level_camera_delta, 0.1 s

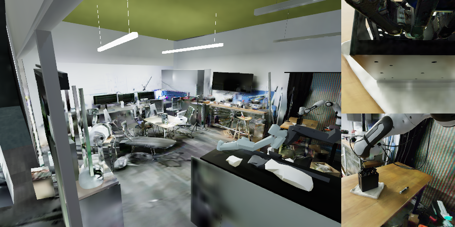R 3071 1142 3753, 1 100 0, 82 0 58, 10. Camera 1231, 0 25 97, 100 0 0

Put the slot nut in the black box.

R500500500500500500493
